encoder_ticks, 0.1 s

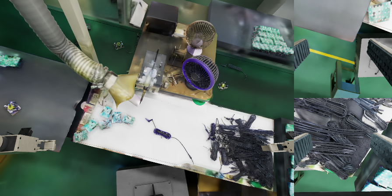R joints 141 -62 56 115 68 -132 -116, 290 -455 104, -1 1 -100, -4 -100 -1, 76. L joints -124 -70 120 -117 -44 131 -49, 383 450 121, 0 0 -100, -3 -100 0, 76. Camera 325 140 703, 35 -13 -93, -11 -99 10
3656,1341,2681,3362,2817,547,731,76,637,1252,3419,716,1542,3539,1492,76

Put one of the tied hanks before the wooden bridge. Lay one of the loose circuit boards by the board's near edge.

3656,1341,2681,3362,2817,547,731,76,637,1243,3423,712,1550,3535,1480,76
